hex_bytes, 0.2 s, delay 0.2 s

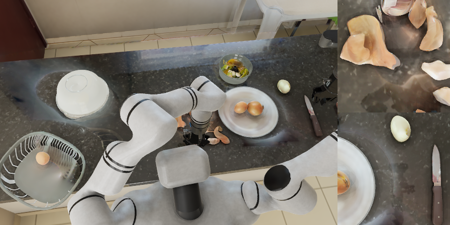R 488 720 478, 1 100 0, 100 -1 1, 20. L 93 872 392, 0 100 0, 100 0 -4, 18. Camera 883, 0 85 52, 100 0 0

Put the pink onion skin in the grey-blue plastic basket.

800800800800800800AD17FF7F75E98127EF7FEFFF
